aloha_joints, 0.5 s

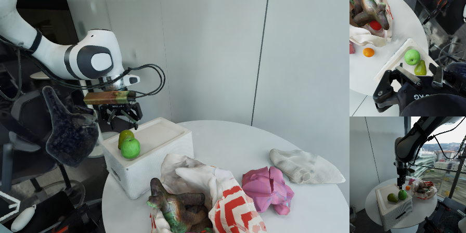R joints 11 -5 12 -139 1 135 -18, 447 185 279, 1 0 -100, -64 77 0, 88. Camera 196 -383 596, 61 67 -43, 71 -70 -8
[0.186, -0.084, 0.205, -2.420, 0.021, 2.365, -0.313, 1.00]

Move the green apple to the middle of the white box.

[0.176, -0.002, 0.210, -2.438, -0.006, 2.459, -0.297, 1.00]
